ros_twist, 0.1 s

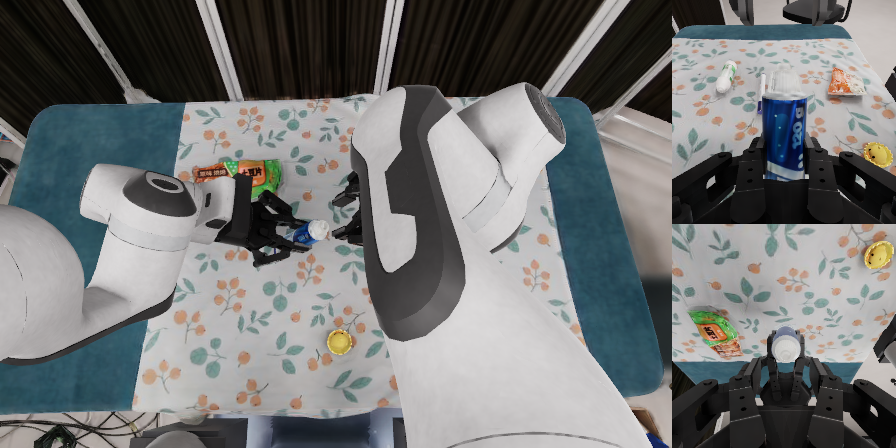R 395 -49 254, 0 58 -81, -100 1 0, 44. L 394 23 162, -1 -82 -58, -100 1 1, 28. Camera 157 -37 853, 35 0 -94, 0 -100 0

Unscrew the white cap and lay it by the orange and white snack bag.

right_twist: {linear: {x: 0.001, y: 0.016, z: -0.017}, angular: {x: 0.00, y: 0.00, z: 0.00}}
right_gripper: {position: 0.044}
left_twist: {linear: {x: 0.000, y: 0.000, z: 0.000}, angular: {x: 0.00, y: 0.00, z: 0.00}}
left_gripper: {position: 0.000}
